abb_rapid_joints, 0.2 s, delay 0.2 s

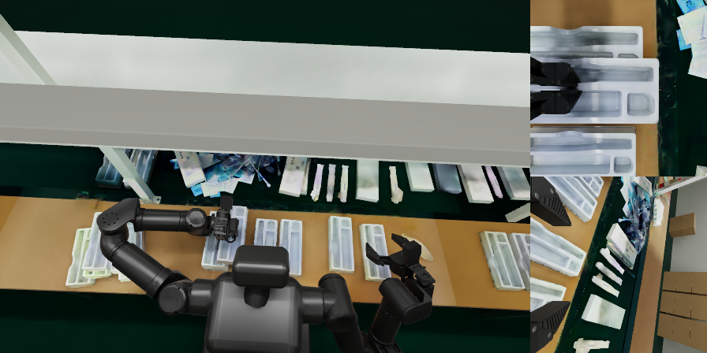R joints 26 -20 -76 -154 -1 75 94, 266 -449 254, 76 31 -58, 36 -93 -2, 108. L joints 71 120 63 -143 164 6 75, 294 132 114, 8 0 -100, -3 -100 0, 5. Camera -95 -16 1345, 49 1 -87, 5 -100 1
T_ROB_R: MoveAbsJ [25.6,-20.0,-76.0,-154.0,-0.6,75.0,94.5], vmax, fine, tool0;
T_ROB_R: g_MoveTo 107.8;
T_ROB_L: MoveAbsJ [71.3,120.0,62.8,-143.3,163.9,5.6,75.0], vmax, fine, tool0;
T_ROB_L: g_MoveTo 5.0;

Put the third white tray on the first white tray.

T_ROB_L: MoveAbsJ [68.7,102.7,60.4,-143.8,159.9,21.6,76.2], vmax, fine, tool0;
T_ROB_L: g_MoveTo 0.0;
